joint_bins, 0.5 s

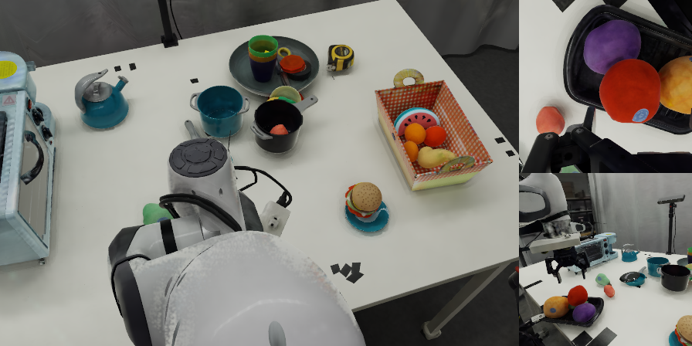R joints 6 -17 -11 -160 -5 144 -50, 374 -28 146, 1 0 -100, -76 65 -1, 88. Camera 38 -3 926, 55 -16 -82, -28 -96 0

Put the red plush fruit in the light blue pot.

130 150 126 126 132 151 132 255
